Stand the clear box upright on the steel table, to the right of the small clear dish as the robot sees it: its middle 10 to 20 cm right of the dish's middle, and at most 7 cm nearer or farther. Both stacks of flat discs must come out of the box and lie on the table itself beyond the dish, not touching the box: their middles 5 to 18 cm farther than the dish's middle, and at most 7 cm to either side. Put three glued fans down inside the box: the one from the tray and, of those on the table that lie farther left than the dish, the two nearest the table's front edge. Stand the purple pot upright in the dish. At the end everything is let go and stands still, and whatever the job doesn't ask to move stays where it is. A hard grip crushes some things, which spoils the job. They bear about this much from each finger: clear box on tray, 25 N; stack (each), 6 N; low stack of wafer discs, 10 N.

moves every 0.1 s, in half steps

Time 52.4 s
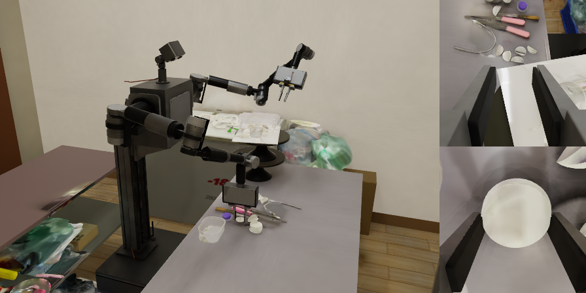C520 R524729637500600499595499467040e475616572 L580613736465580452410486541022e564616817

R498522501
R498522501
R500518500
R500514500
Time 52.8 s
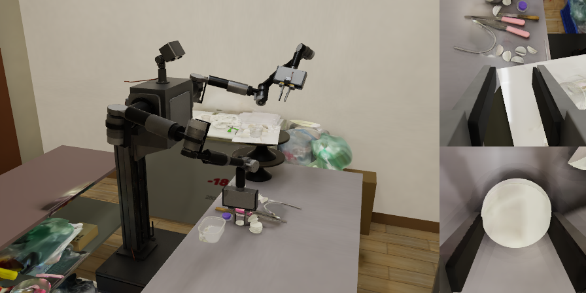C520 R524733637500600499595499468040e475619573 L580613736465580452410486541022e564616817

R500506500500500500508
R500502500501500502508
hold
hold
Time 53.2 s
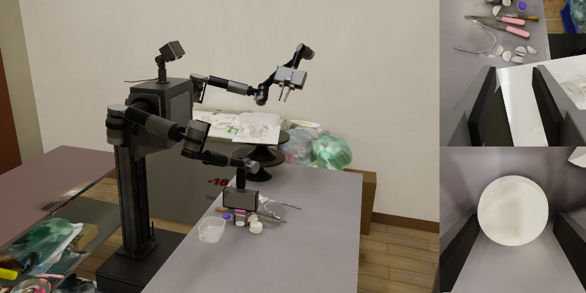C520 R524733636500600499595500468047e475619573 L580613736465580452410486541022e564616817

hold
hold
R500492500
R498484501
R500454500
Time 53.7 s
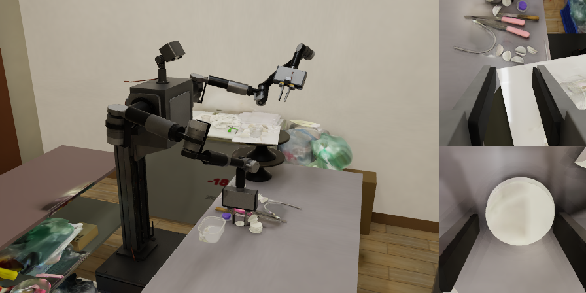C520 R523731637499600500595501469047e475618573 L580613736465580452410486541022e564616817

R502428499
R507416530515498494515
R509414560528496490515
R508414569533496490500
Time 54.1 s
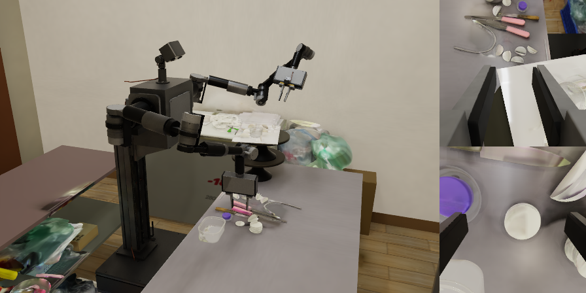C520 R524714646503599513596501470062e472612568 L580613736465580452410486541022e564616817

R508414569533496490500
R506450538519498493500
R503486508
hold
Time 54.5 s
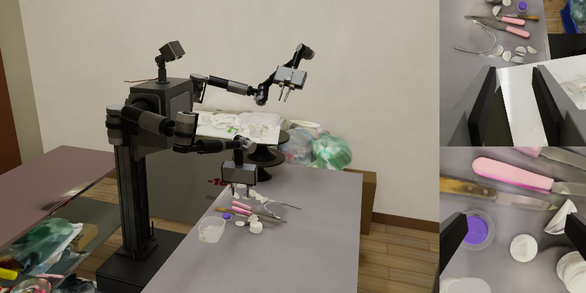C520 R525705653507597525596501472062e470610566 L580613736465580452410486541022e564616817

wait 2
R516478539506500498500e515492518
R553424638522498490500e549474559
R576354753540496481500e581450611
R543396676525496487500e554464578
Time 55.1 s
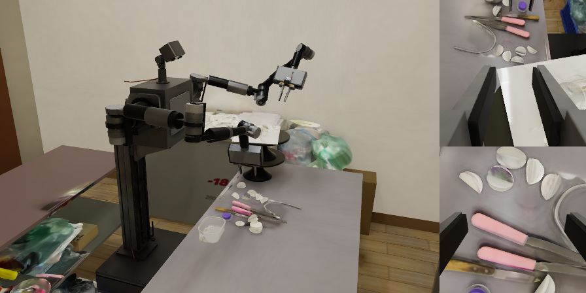C520 R536687684514590542596497473062e479604579 L580613736465580452410486541022e564616817

R521378703530492489500e553458598
R509326786545492490500e563442641
R492378699530492493500e540458603
R474410650522494496500e524468583
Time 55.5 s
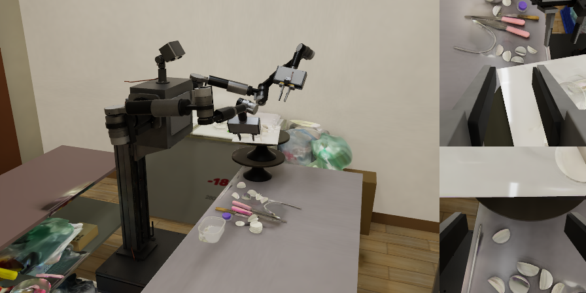C520 R537661727517577562597498476062e488596599 L580613736465580452410486541022e564616817

R476418632521496499500e519474574
R480454578510494498500e510484545
R497494514
hold
